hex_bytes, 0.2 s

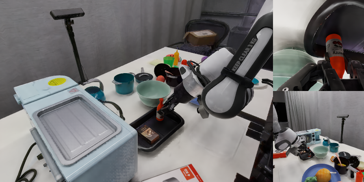R 104 440 533, -52 81 26, -45 0 -89, 29. Camera 498, -1 54 84, 100 1 0

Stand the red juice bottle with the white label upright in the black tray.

7FD7FE7F9800800800FEA
